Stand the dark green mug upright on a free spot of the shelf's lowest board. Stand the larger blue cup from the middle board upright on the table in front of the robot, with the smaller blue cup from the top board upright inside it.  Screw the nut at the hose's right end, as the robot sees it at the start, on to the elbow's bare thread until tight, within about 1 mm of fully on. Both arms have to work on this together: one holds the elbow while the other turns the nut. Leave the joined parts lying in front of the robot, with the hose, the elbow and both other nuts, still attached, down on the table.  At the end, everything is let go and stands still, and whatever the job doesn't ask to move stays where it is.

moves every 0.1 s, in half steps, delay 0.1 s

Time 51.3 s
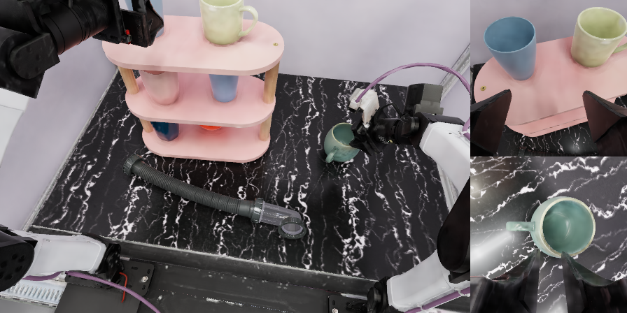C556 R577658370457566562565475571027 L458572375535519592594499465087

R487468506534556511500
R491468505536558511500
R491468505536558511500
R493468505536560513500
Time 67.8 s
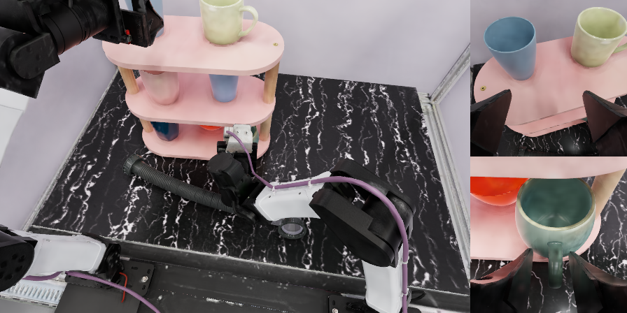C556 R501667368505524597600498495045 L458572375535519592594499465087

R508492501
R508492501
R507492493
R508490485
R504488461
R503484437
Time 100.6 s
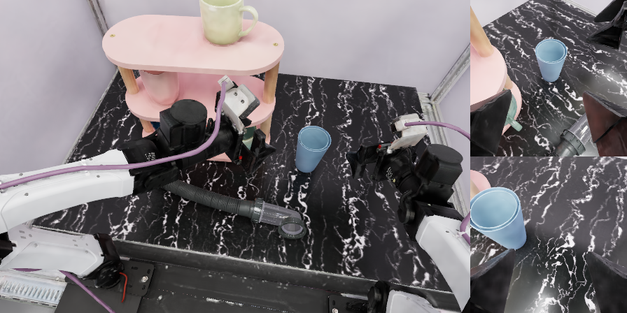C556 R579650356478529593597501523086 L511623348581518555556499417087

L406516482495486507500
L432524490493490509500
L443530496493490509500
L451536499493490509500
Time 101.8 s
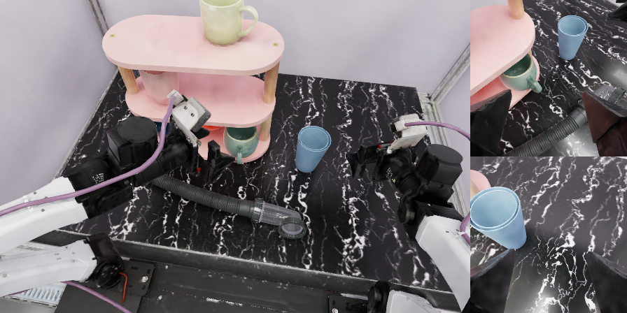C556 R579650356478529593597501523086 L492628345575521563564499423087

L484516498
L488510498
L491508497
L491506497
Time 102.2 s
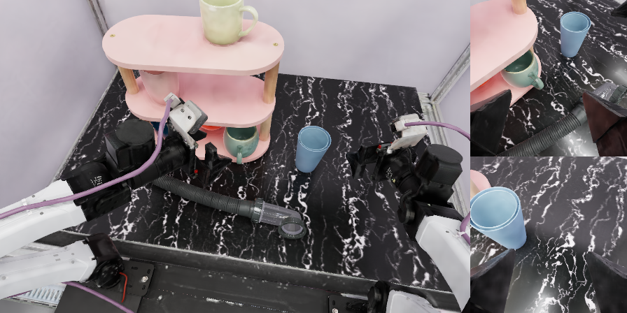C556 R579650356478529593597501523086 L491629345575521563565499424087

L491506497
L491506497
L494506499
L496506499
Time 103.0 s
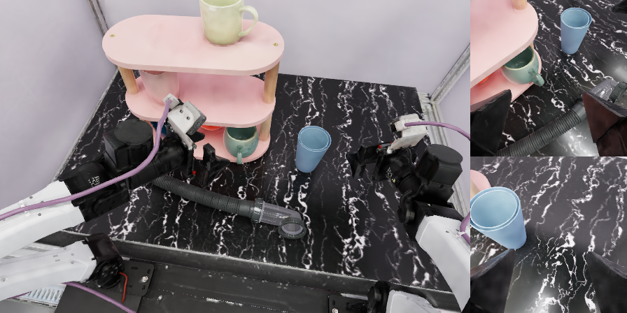C556 R579650356478529593597501523086 L490630345574523563565499424087

hold
hold
hold
hold
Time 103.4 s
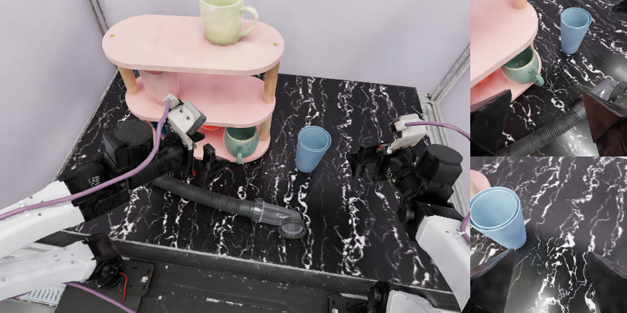C556 R579650356478529593597501523086 L490630345574523563565499424087

hold
hold
hold
hold
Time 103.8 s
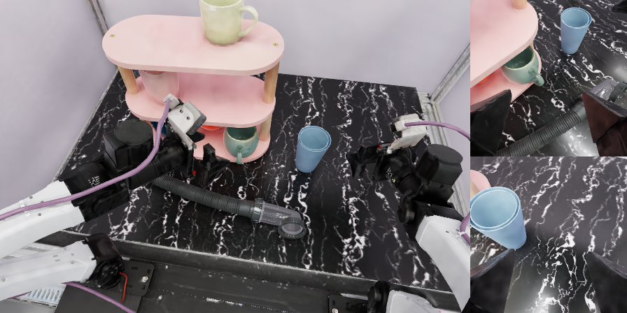C556 R579650356478529593597501523086 L490630345574523563565499424087

hold
hold
hold
hold
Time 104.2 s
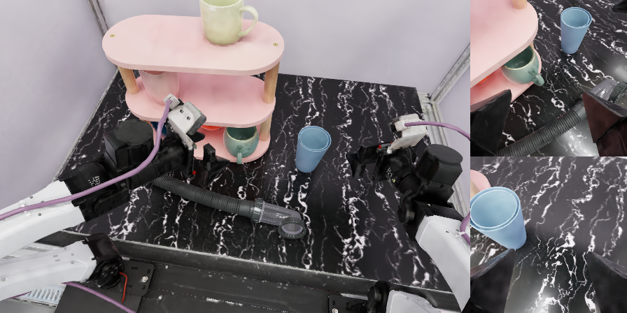C556 R579650356478529593597501523086 L490630345574523563565499424087

done
